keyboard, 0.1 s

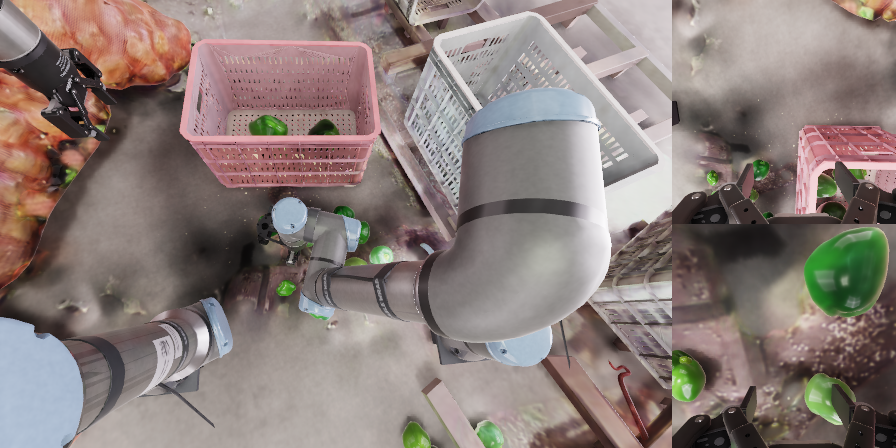R -68 854 202, -1 100 1, 21 -1 98, 77. L -427 482 367, 7 100 0, -8 0 100, 84. Camera 905, 6 95 31, 100 -6 0

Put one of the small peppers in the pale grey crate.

R> d6 r5 w7 q1 z11 L> x1
